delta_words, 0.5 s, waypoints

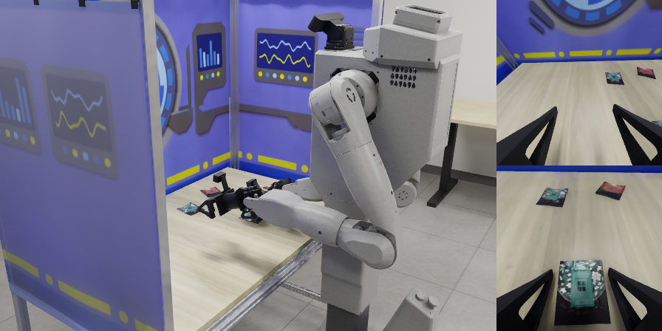R 7 860 1817, -63 64 43, 56 -1 83, 89. L -140 731 1604, -77 35 54, 58 0 82, 88. Camera 884, 0 34 94, 100 0 0

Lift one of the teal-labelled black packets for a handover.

R right 1 down 14 tipaway 0 close 5 L up 2 away 1 close 1
